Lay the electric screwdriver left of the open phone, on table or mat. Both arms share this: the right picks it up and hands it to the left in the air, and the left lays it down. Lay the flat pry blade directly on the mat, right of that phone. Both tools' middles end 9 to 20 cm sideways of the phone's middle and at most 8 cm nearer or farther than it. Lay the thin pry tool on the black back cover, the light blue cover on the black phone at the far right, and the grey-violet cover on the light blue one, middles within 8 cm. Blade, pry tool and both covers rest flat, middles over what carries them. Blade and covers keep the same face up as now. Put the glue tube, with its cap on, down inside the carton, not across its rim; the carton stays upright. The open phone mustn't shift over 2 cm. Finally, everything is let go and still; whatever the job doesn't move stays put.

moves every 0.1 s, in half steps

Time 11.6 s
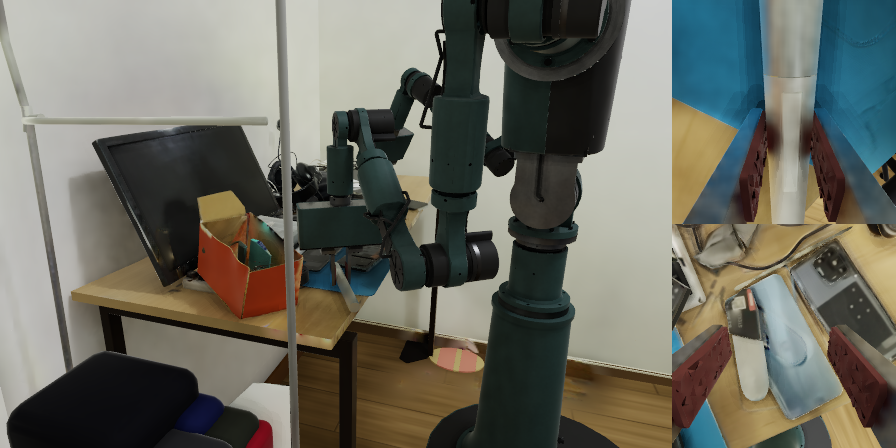C517 R521569552470591528568500574048e595544562 L502594453500600501598500520018e531562399

hold
hold
hold
L500500500500500500518
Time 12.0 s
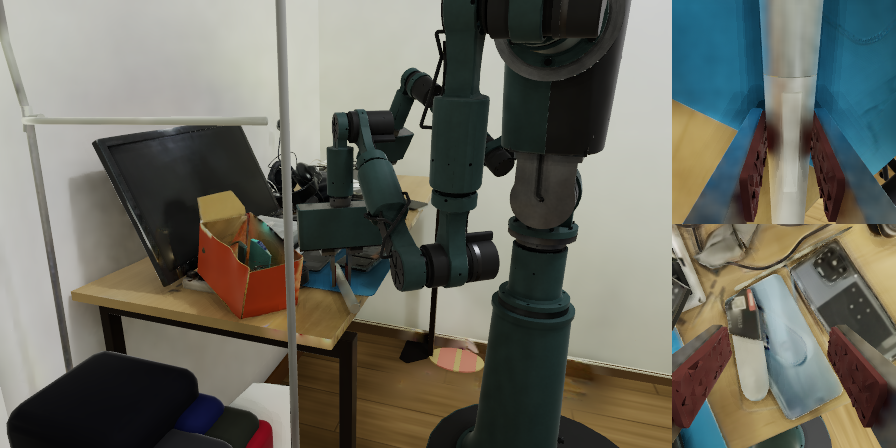C517 R521569552470591528568500574048e595544562 L502594453500600500598500520023e531562399

L500500500500500500518
L500500500500500500509
hold
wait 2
L501482502
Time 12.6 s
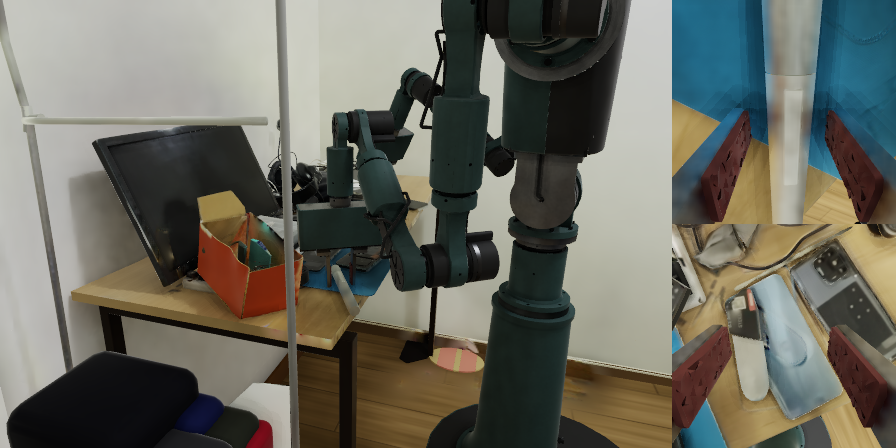C517 R520569552470591528568500574048e595544562 L502593453500600500598500520036e530562400

L499464503
L484434511
L471410518500502500500
L439422530494534501506
